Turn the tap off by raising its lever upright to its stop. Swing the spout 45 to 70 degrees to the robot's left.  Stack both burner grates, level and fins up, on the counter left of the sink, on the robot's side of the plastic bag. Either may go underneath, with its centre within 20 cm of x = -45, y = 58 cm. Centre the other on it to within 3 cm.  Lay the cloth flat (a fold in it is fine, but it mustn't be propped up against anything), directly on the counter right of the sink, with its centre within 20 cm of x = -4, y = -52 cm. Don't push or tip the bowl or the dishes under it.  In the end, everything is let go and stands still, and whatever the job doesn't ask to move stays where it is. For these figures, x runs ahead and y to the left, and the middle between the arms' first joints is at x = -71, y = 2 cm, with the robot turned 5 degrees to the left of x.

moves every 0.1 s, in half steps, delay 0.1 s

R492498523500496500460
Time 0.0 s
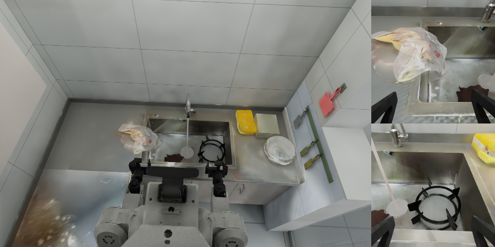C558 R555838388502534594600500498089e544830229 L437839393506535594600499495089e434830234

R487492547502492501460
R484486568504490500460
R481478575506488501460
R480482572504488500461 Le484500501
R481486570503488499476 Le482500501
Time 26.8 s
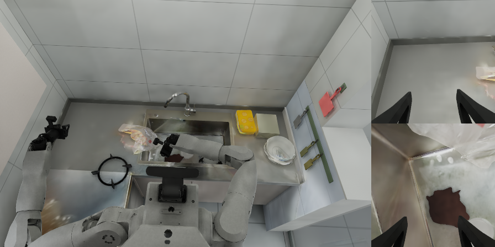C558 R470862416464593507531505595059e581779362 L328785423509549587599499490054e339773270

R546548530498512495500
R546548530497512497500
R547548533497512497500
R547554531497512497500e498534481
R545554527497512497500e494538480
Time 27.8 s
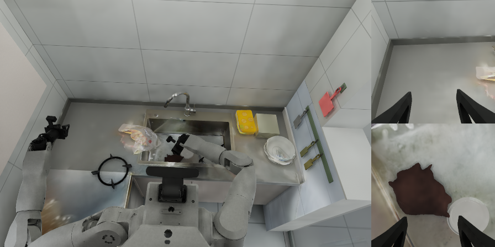C558 R490882429470595511549505587059e581788357 L328785423509549587599499490054e339773270

R517524506
R512520503497504501500e494520489
R507518503e492522488
R507524499497504501500
R511522501
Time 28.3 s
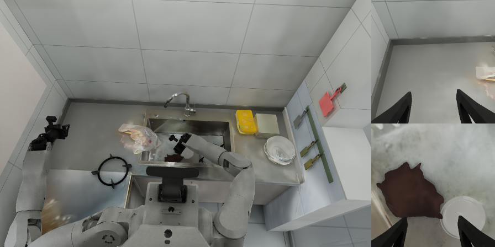C558 R493886433470595512552506585059e579791355 L328785423509549587599499490054e339773270

R509518500498502499500
R508514502
R505514503498502499500
R504512500
R502510496
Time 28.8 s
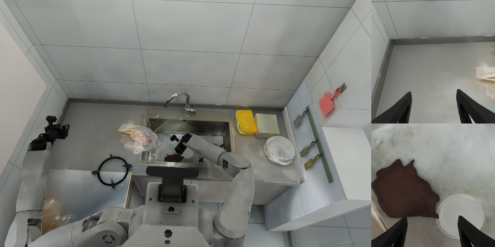C558 R496889434471595512554506584059e578792355 L328785423509549587599499490054e339773270

R500506496
R500504496
R500504496
R500504496
R502504496
R499502497
R499502497
hold
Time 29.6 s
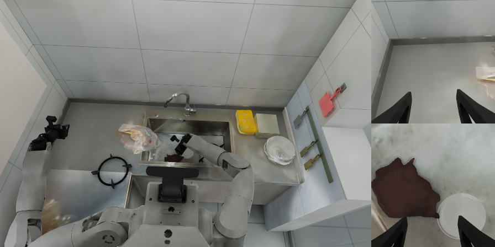C558 R496890434471595511554507584059e578793355 L328785423509549587599499490054e339773270

hold
R500524500
R498546499
R498566495
R494566489
R493546492e471534482
R495532497e474530484
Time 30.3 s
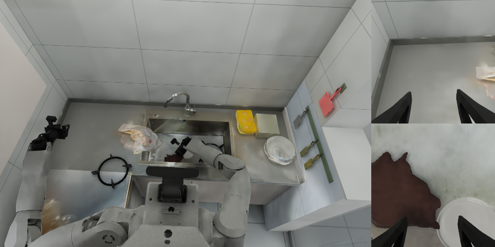C558 R496902433471595511554506584059e572797354 L328785423509549587599499490054e339773270

R495532497
R498530499
R497522501
R496516500
R498510499
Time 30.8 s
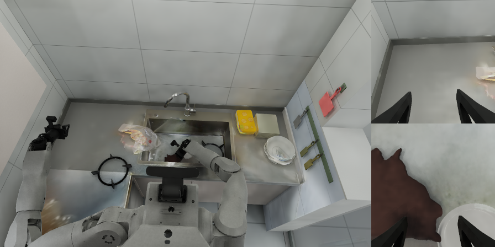C558 R496908434471595511554507584059e567801352 L328785423509549587599499490054e339773270

R499510497e492514490
R500512500e490516489
R500520496
R499518497
R499514497
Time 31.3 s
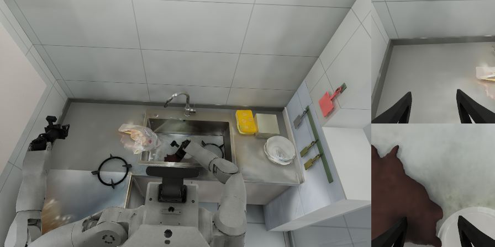C558 R495910434470595511554507584059e564804350 L328785423509549587599499490054e339773270

R501510494
R503510493
R503510493
R503508493
R503508493
R503508495
R503508495
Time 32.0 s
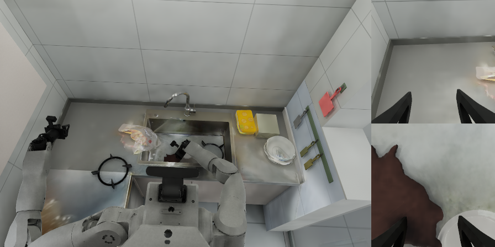C558 R495911434470595512554507584059e563804350 L328785423509549587599499490054e339773270

R501506494
R503506495
R502504496
R502504496
R502504496
R502504496
R502502496
R502502496
R502502496
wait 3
R499502497
R499504497
R501508498
R503508499500500500460
R503506499500500500460
R506504505503502497460
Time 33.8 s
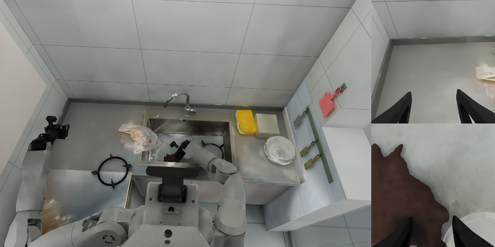C558 R494912433469594510554509584046e563804350 L328785423509549587599499490054e339773270

R509506500502502496473
R505504498500500500488
R503504497498500499492
R504504495498500499492
R504504495498500499492
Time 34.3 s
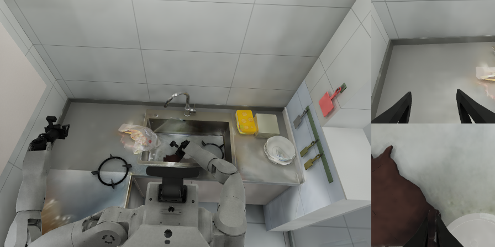C558 R494911434470595512554506584009e563804350 L328785423509549587599499490054e339773270

R506482496
R503462497
R505426503
R501390521
R501384527505502504492
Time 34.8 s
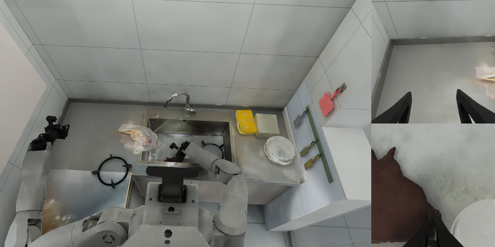C558 R495908428473596508553508584009e569803349 L328785423509549587599499490054e339773270

R499384539506502505492
R499424535506502505492
R496458527505502504492
R500478520
R494480517
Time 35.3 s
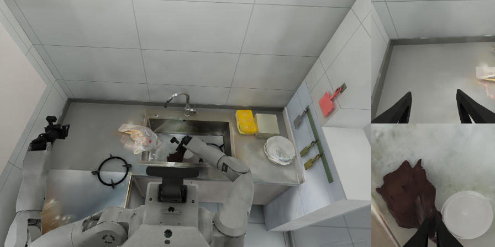C558 R496892431472595510554507584009e577798351 L328785423509549587599499490054e339773270

R494480517
R493476519
R495482515
R497486512
R498492508
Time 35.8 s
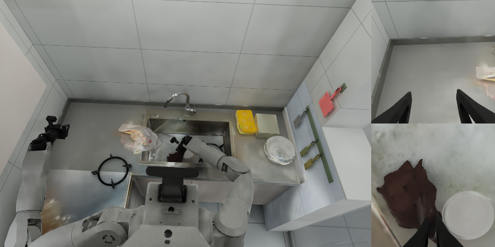C558 R496892431471595510554507584009e577798351 L328785423509549587599499490054e339773270

R498496504
hold
hold
R520484496500504500492
R538466494500508500492
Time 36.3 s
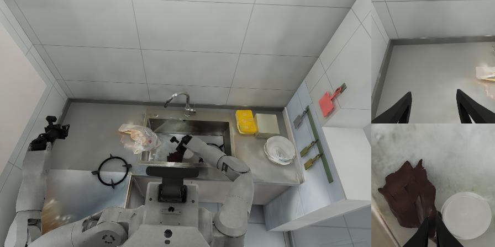C558 R496891432471595511554507584009e579797350 L328785423509549587599499490054e339773270

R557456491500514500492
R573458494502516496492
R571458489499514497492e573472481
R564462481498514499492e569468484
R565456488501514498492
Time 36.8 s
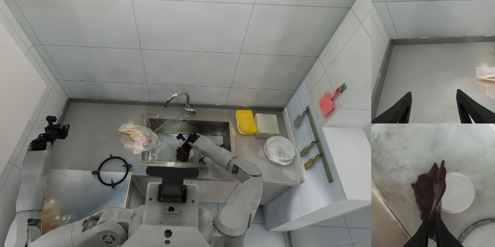C558 R508880430472595514564507577004e592794346 L328785423509549587599499490054e339773270

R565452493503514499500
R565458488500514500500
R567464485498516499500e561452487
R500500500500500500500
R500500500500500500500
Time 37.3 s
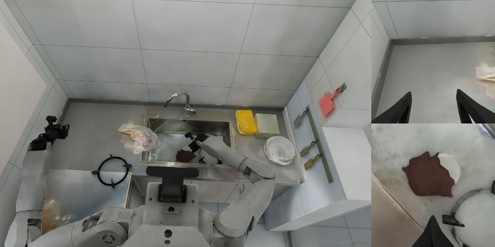C558 R521870427474595518572507569000e605788342 L328785423509549587599499490054e339773270

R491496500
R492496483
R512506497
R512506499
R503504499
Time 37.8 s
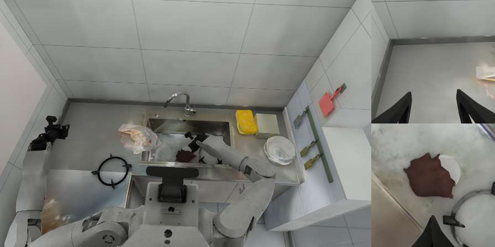C558 R520869427474595518572507569000e605786343 L328785423509549587599499490054e339773270

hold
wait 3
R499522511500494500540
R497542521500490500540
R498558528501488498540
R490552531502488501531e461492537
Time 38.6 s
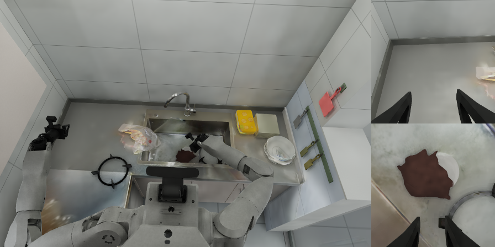C558 R521876429474595516569507572035e603786344 L328785423509549587599499490054e339773270

R489528524502492501518e472490527
R493518525502492501507
R489520524501492503500
R500528529503494499500
R496522514
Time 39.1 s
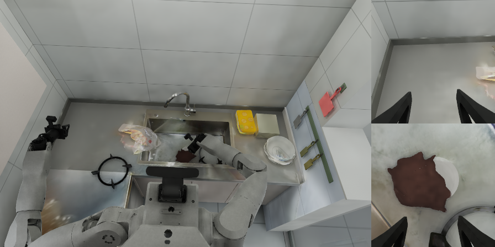C558 R520885435472595515564506577059e596786350 L328785423509549587599499490054e339773270

R493518506500494500500
R493518506e481520498
R498518508500496500500e480524495
R496520500
R496518500497496501500
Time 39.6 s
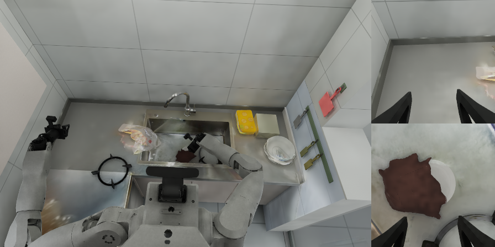C558 R520889437472595515561506579059e592789351 L328785423509549587599499490054e339773270

R496516505
R497514507500496500500
R495506506
R495502502e494514495
R496498500e497512492
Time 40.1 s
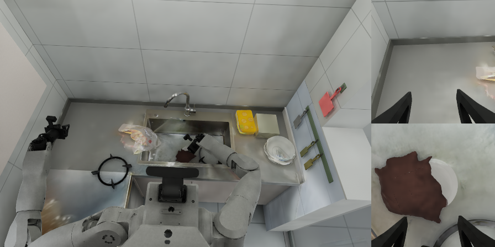C558 R520893438472595513559507581059e589790351 L328785423509549587599499490054e339773270

R497502497
R499504493
R497502497
hold
hold
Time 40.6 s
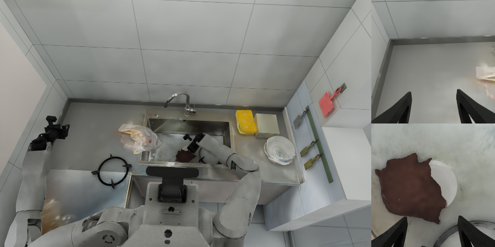C558 R519893438471595513558506581059e588792351 L328785423509549587599499490054e339773270

hold
R500522500
R501542503
R499558502
R495558496
R494544495e467532489
R494534499e472530489
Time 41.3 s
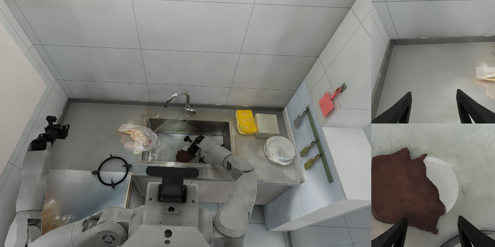C558 R520902439472595513558506581059e582795351 L328785423509549587599499490054e339773270

R496532498
R499526502
R497520501
R497516501
R497516501
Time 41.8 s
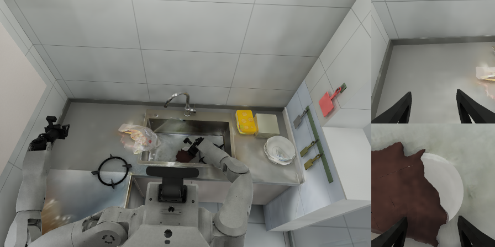C558 R520908439471595513559507581059e577800349 L328785423509549587599499490054e339773270

R498518499
R499518497
R499514497
R499508497e491512491
R500508496e495512491
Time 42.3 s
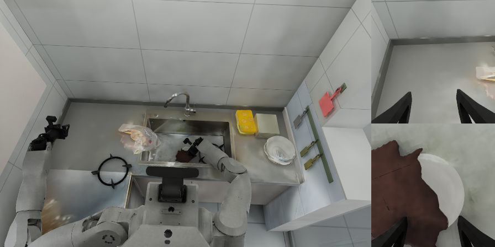C558 R519911440471595513559507581059e574801350 L328785423509549587599499490054e339773270

R502512490
R503508495
R502506496
R502506496
R502506496
R502504496
R500504496
R502504496
R502504496
R499502497
R501502498
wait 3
R501506498
R501508498
R501506498500500500460
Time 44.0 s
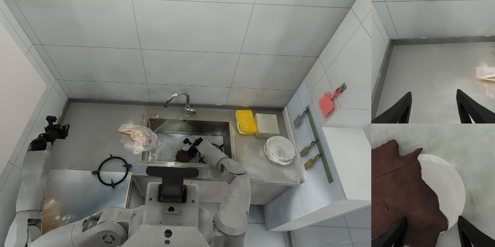C558 R519911440471595513558507581059e573802349 L328785423509549587599499490054e339773270

R501506498500500500460
R505506503502500496460
R503510493499500497473
R498510486498498499488
R496506489497500501489
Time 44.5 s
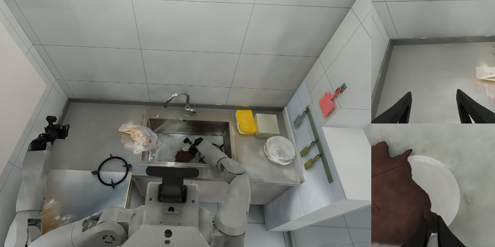C558 R520911441471595514559506581011e573802349 L328785423509549587599499490054e339773270

R498506490497500501489
R500506491497500501489
R498484490
R497464492
R499428497
R505394518
